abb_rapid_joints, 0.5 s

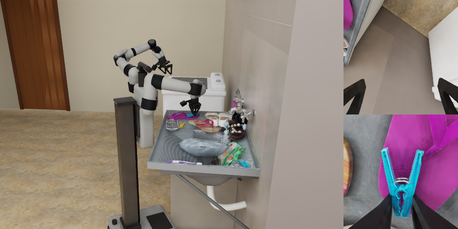R joints -78 25 -74 -97 -15 -21 -78, 433 51 29, 0 0 -100, 9 100 0, 23. L joints -101 95 -64 -99 -17 -82 -55, 340 339 288, 38 -8 -92, -11 99 -13, 89. Torso joints 678. Base. Camera -533 -1819 792, 36 87 -34, 92 -39 0
T_ROB_R: MoveAbsJ [-78.4,24.9,-74.5,-96.7,-14.6,-21.1,-77.8], vmax, fine, tool0;
T_ROB_R: g_MoveTo 22.5;
T_ROB_L: MoveAbsJ [-100.5,95.4,-63.6,-99.2,-17.4,-82.2,-54.9], vmax, fine, tool0;
T_ROB_L: g_MoveTo 89.2;
Set_torso [678.0];
Set_base [0.0,0.0,0.0];

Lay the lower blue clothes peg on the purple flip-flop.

T_ROB_R: MoveAbsJ [-77.9,24.7,-74.7,-96.7,-15.1,-20.8,-77.6], vmax, fine, tool0;
T_ROB_R: g_MoveTo 11.9;
